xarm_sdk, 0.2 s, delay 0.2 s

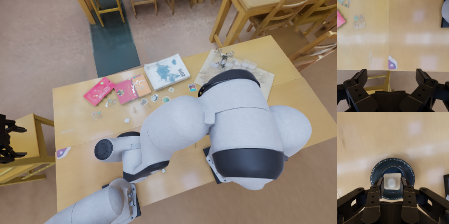R 180 193 65, -1 0 -100, -97 23 1, 29. L 317 497 340, 0 -1 -100, -100 1 0, 85. Camera 89 -1 862, 30 -11 -95, -33 -95 1
right.set_servo_cartesian([179.8, 193.4, 65.3, 179.6, -0.2, -103.5])
right.set_gripper_position(292)
left.set_servo_cartesian([317.0, 497.2, 340.3, -180.0, -0.5, -90.5])
left.set_gripper_position(850)

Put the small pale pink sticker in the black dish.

right.set_servo_cartesian([180.8, 195.3, 39.6, 179.9, -0.2, -103.5])
right.set_gripper_position(139)
left.set_servo_cartesian([317.0, 497.0, 340.3, -180.0, -0.4, -90.5])
